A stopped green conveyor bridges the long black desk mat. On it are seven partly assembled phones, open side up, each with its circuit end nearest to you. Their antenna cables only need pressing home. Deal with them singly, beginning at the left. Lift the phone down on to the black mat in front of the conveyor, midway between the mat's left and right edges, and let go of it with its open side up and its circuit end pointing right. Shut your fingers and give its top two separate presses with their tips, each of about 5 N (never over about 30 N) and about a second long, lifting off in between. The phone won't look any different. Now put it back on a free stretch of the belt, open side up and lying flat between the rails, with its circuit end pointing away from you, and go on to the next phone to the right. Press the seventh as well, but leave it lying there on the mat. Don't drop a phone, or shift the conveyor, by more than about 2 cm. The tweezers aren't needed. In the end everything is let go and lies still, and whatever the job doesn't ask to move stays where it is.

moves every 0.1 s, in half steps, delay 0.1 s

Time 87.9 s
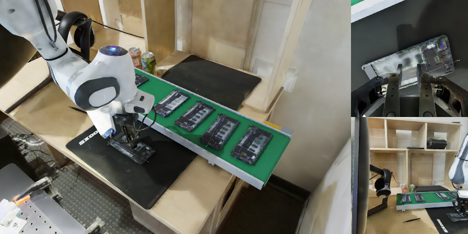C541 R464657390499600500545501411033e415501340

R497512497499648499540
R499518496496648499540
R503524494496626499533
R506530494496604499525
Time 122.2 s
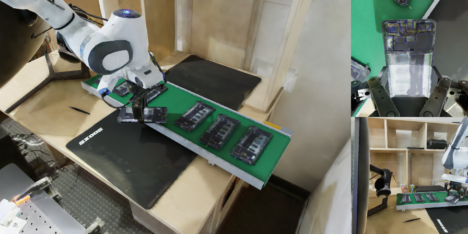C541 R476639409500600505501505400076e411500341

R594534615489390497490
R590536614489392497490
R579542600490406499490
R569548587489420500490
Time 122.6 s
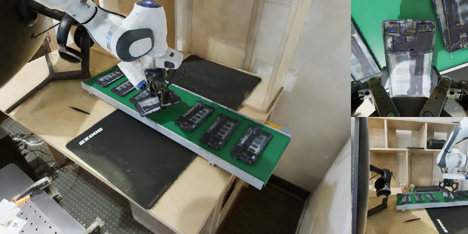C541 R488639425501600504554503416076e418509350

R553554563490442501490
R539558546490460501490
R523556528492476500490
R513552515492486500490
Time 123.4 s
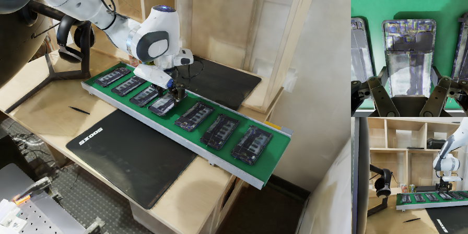C541 R495646435500600503578502437076e426520357

R506530503493498501490
R503530503493498501490
R503530503493498501490
R503528503494498500490
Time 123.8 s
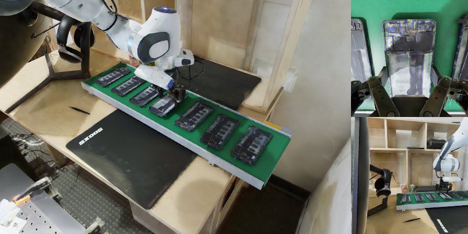C541 R496647435500600503578502437076e427521357

R503526503494498500490
R503524503494498500490
R503524503494498500490
R503522503494498500490
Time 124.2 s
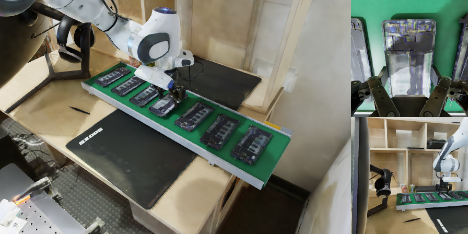C541 R496648435500600502578501437076e427521358

R501516501
R501508501
hold
hold
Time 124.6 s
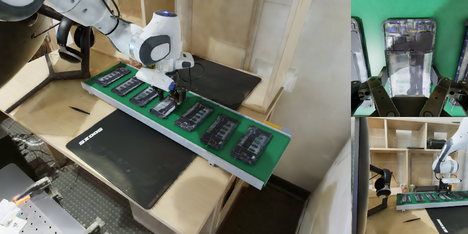C541 R496651435500600500579500439076e428524359

hold
R497498497
hold
hold
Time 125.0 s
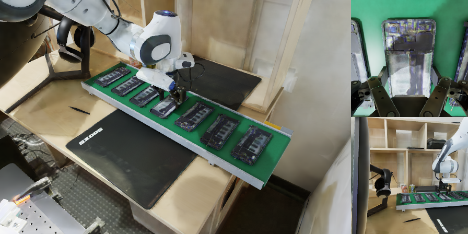C541 R496651436500600500579500438076e428524359

hold
hold
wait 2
R497496497500500500514
R497494497500500500512
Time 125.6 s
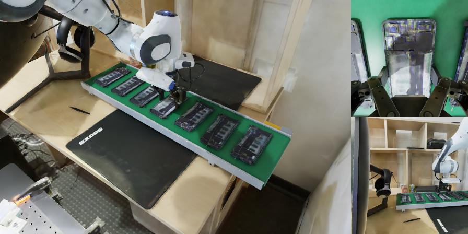C541 R496651436500600500578500438076e428524359

R497472497500500500512
R499450499500500500507
R508444491
R518446484
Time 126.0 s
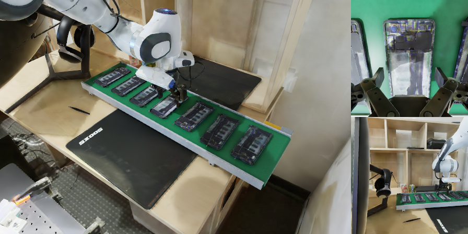C541 R496648436500600500578500438088e428523359

R546464461
R570480443
R596492423
R611496413
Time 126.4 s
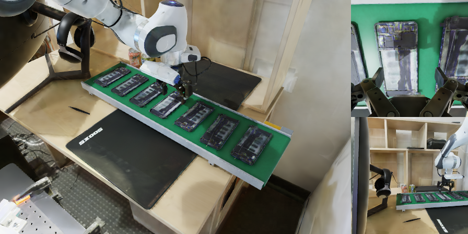C541 R503643431500600500577500437088e429520355

R601502426500498500500
R586508441
R555522470
R530534493
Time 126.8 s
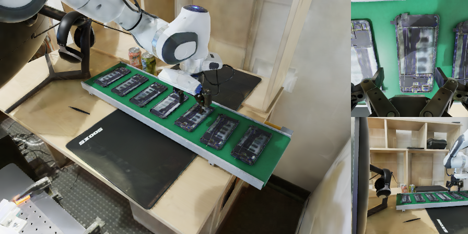C541 R517642418500600500576500435088e435521351

R514538508
R507538515
R509530517503494500500
R511522517504494499500
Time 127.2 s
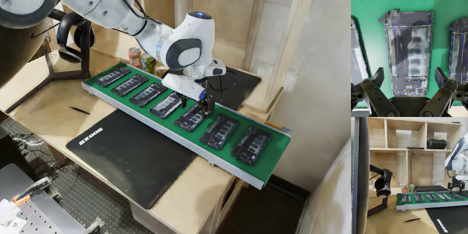C541 R519646416499600498576500435088e437523352

R513518515504496499500
R513514515506496497500
R511514514506496497500
R511516514506496497500
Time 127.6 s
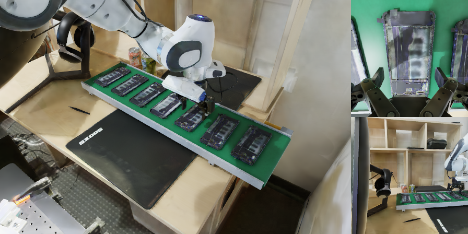C541 R519648416499600498577499436088e438524353

R511516514506496497500
R513518515506496497500
R513516515506496497500
R513514515506496497500
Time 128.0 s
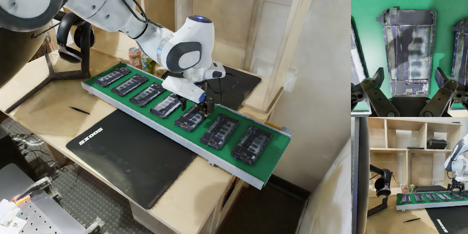C541 R519649416498600497577499436088e438524353

R513512518506496497500
R513510518506496497500
R513510518506496497500
R513510515506496497500
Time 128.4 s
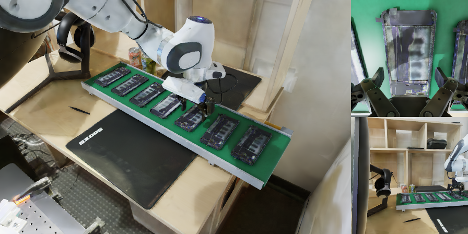C541 R519649416499600497577499436088e438525353

R511510514506498497500
R507508510
R506504506
hold
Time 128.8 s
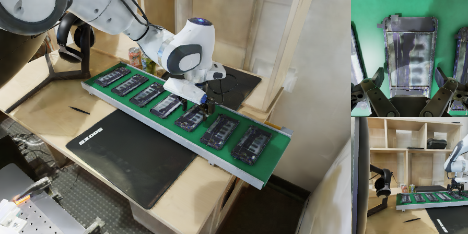C541 R520651418500600499578500437088e438526354

hold
R500496497
R500498497
R499498496
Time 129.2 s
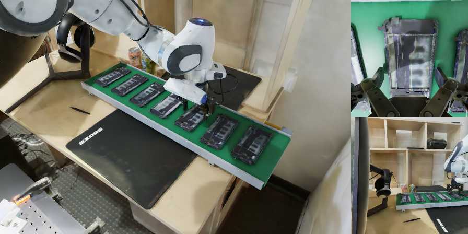C541 R520651418500600500578500437088e439526354

R499498496
R499498496
R497498497
hold
R497498497
R496498499
R496498499500500500460
R496498499500500500460
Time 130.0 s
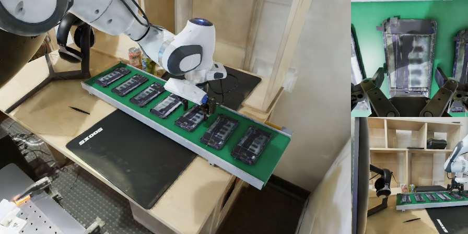C541 R521651418500600500577500437087e439526354

R496498499500500500460
R497498497500500500460
R497498497500500500460
R497498497500500500460
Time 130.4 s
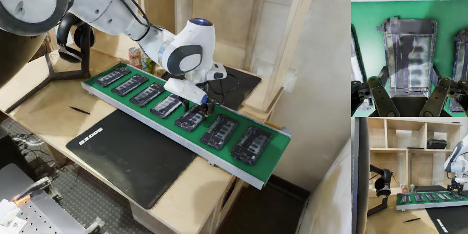C541 R520651418500600500577500437076e439526354

R497486497
R497474497
R490458496500494500490
R483446492500488500490
R459452479499470501490
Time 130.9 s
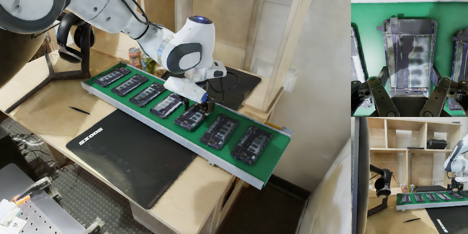C541 R520648418501600500578500438076e438525353

R439464465499454501490
R409478447497432500490
R386486439497416500490
R366488430499402499490
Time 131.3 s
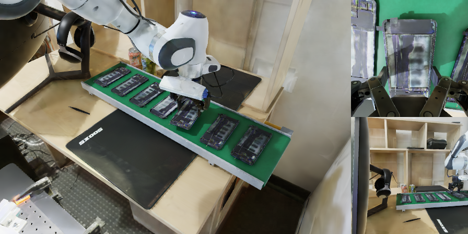C541 R513645415500600500591500458076e434517349

R357486426500394500490
R355482422501390499490
R358478419503388500490
R362480421503390500490
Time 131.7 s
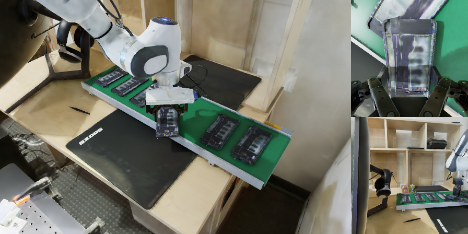C541 R492646406499600499599501510076e427507342

R366486422503390497490
R385506432503400497490
R399524440503410497490
R428540457503432497490
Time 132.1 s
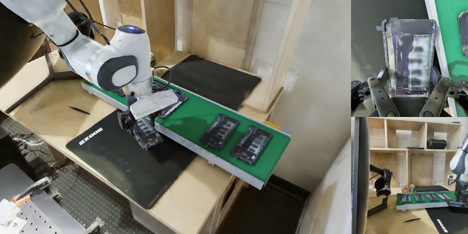C541 R471648395498600499580502560076e421499333

R450550471503448497490
R479548487503468497490
R499546501503482497490
R510540513503490497490
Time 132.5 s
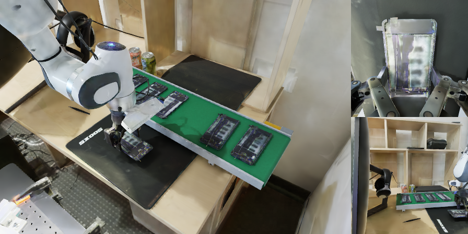C541 R461655388499600499563502578076e420499333

R514534517503494497490
R516526518
R516518518
R517512520
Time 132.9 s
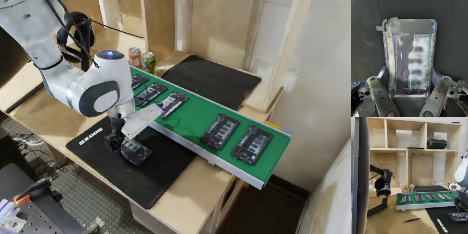C541 R461659387499600499561501579076e423501335

R519510521
R519510521
R519510521
R519510521
